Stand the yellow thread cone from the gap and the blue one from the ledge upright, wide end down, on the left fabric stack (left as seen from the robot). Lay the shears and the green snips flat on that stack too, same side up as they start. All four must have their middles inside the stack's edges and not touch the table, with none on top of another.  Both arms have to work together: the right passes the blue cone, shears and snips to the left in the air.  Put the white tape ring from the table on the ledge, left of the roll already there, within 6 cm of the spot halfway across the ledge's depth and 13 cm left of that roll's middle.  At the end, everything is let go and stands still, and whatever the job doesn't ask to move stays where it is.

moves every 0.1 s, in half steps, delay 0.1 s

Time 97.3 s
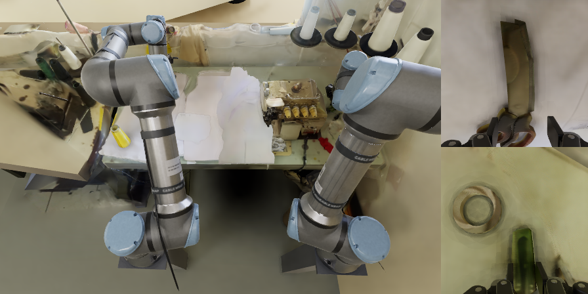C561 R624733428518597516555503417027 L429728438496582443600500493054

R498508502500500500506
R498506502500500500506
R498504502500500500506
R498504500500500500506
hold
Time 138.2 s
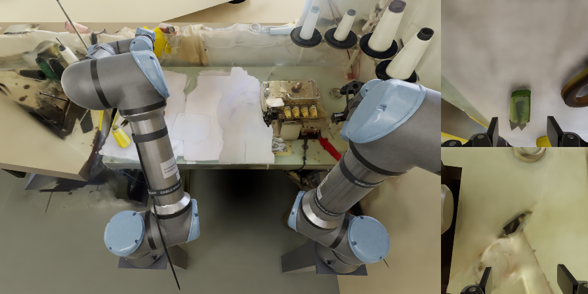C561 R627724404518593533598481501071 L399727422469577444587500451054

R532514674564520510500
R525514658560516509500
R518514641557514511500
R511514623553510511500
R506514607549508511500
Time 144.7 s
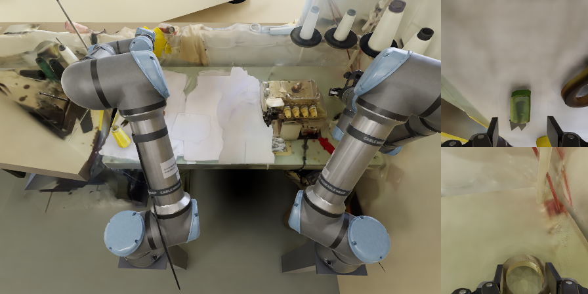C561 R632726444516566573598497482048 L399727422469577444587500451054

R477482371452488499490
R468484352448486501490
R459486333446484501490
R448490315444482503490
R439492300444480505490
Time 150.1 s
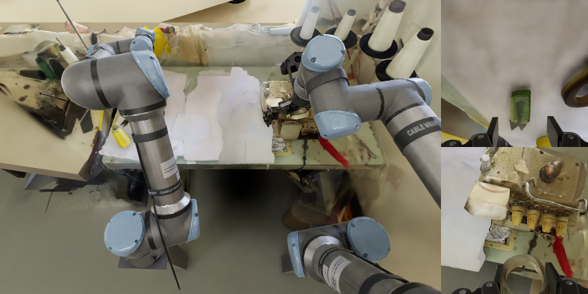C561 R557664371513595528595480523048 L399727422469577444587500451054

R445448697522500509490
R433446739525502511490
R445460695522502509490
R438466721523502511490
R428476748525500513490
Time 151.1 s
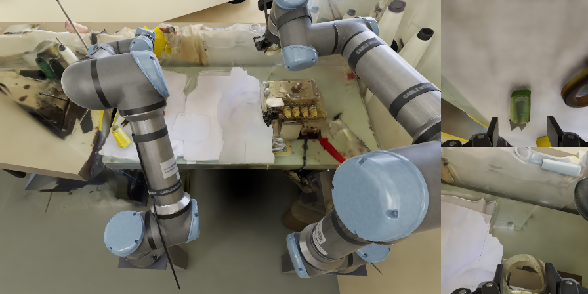C561 R540654434504587549597486518048 L399727422469577444587500451054

R416548760529500516490
R430544708523500511490
R421564728527498514490
R417584734529498514490
R434572685523498511490
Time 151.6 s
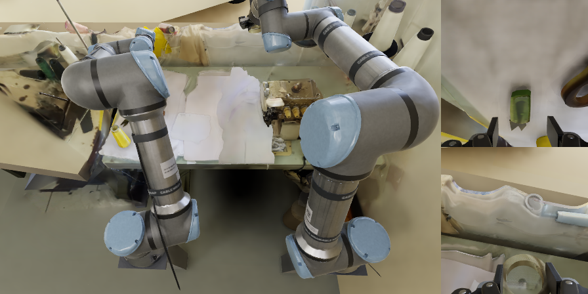C561 R528660469498580560598490517048 L399727422469577444587500451054

R427592692525498513490
R425610690527498516490
R421630692529498516490
R422644684529498516490
R425648664527496516490
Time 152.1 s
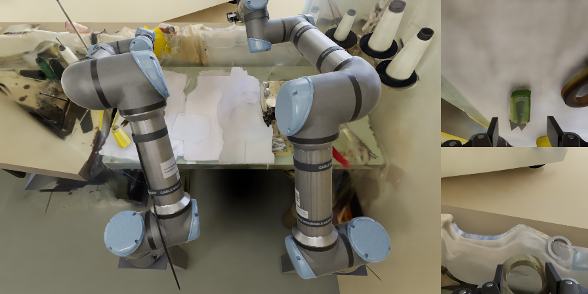C561 R516676502491569572599495517048 L399727422469577444587500451054

R434642637525496513490
R444628609521496511490
R457608582518498509490
R469580554514498507490
R480554533508500504490
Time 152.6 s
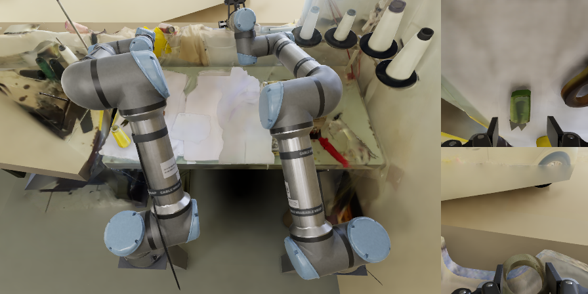C561 R508694519486560579598499518048 L399727422469577444587500451054

R489532517
R493518510
R498510504
R500506502
hold
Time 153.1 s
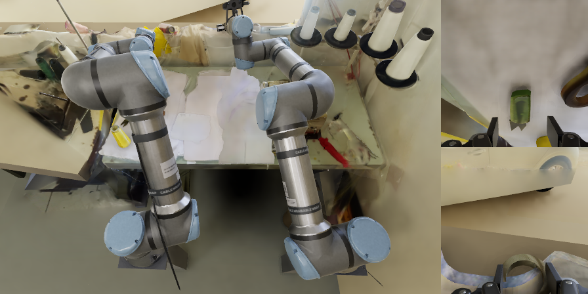C561 R506699522486558580598500518048 L399727422469577444587500451054

hold
R500500500500500500520
R500498500500500500520
R500496500500500500520
R500494500500500500520
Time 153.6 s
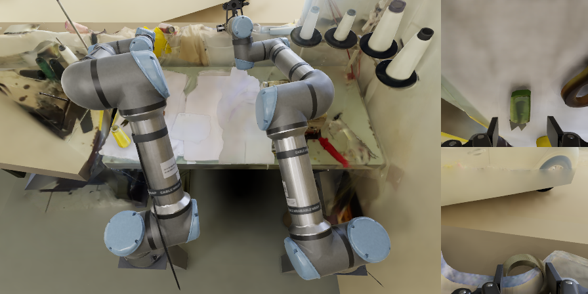C561 R506699522486558580598500518048 L399727422469577444587500451054

R500484500500500500520
R500472500500500500505
R500460500
R500452500
R500454500500500500482
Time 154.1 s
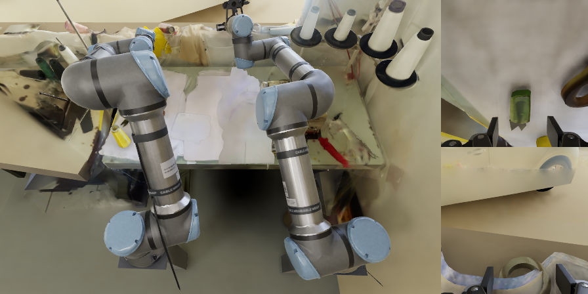C561 R506697522486558580598500518068 L399727422469577444587500451054

R500460500500500500482
R500470500500500500482
R500478500
R500484498502500500490
R500488498
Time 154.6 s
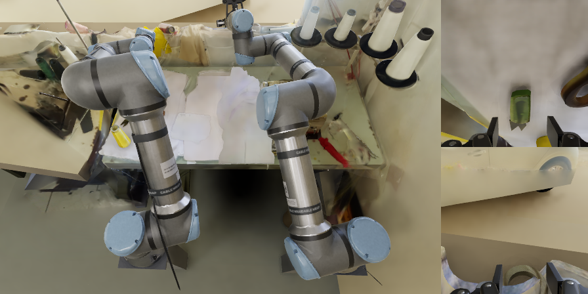C561 R506693522486558580598500518050 L399727422469577444587500451054

R500492498
R500496498
hold
hold
hold
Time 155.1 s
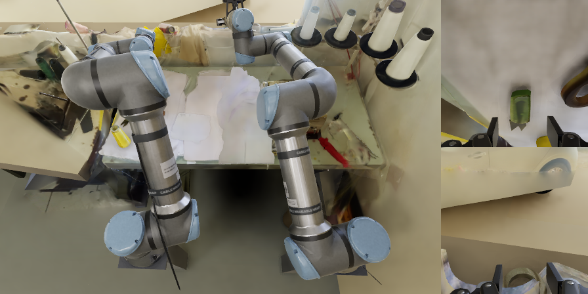C561 R506692522486557581598500518050 L399727422469577444587500451054

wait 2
R502500500498498498500
R510498501497496488500
R522492497492490471500
R536484492488486455500
R551474487483478439500
R563466479480472425500
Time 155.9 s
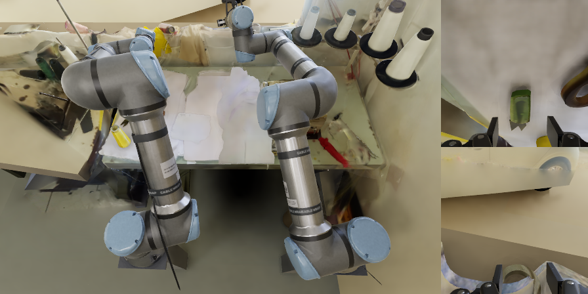C561 R508691522489561579597491521050 L399727422469577444587500451054

R572460470475466416500
R578454462471462410500
R579450454467458410500
R577448450465458414500
R571448450466458424500
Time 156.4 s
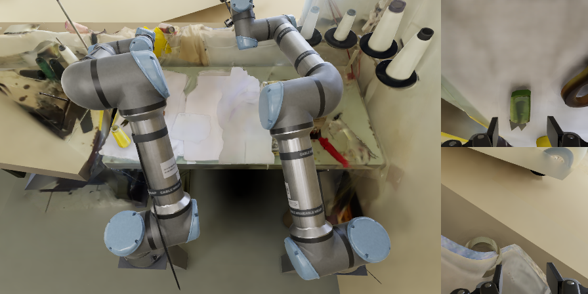C561 R518686517504572569580456541050 L399727422469577444587500451054

R559454455469464436500
R546462464477472453500
R529474476484482469500
R517484485491490481500
R508490492494494492500
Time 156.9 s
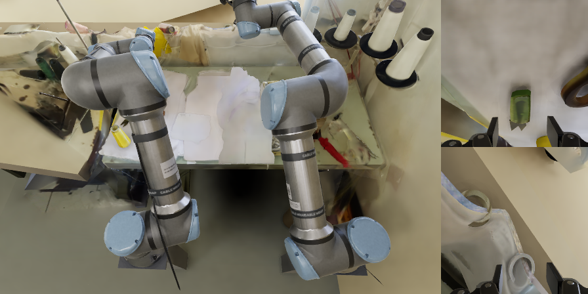C561 R526680511517578560555442560050 L399727422469577444587500451054

R504494496
R502494498
R502496500
R502496500
hold
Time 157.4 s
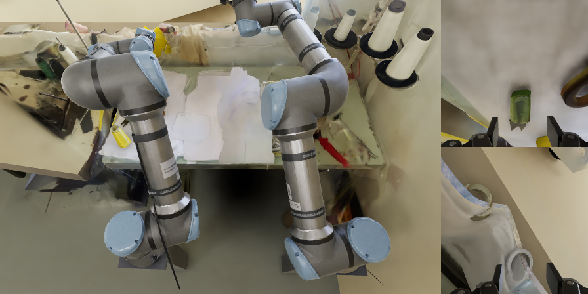C561 R527680510518579559552442562050 L399727422469577444587500451054

hold
hold
R506504502500500496500
R520512503497496486500
R542522502490490471500
R566536502481482453500
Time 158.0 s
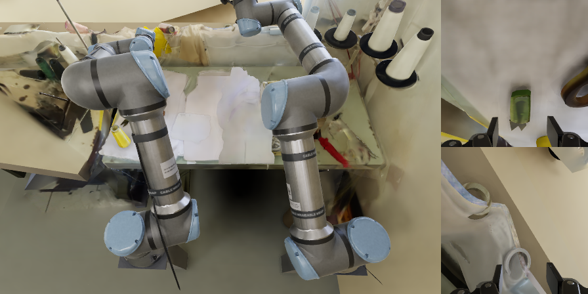C561 R528679510519579559551441563050 L399727422469577444587500451054

R590550501471474436500
R608554498462466424500
R620554495455462417500
R625552493449460415500
R621546491445460417500
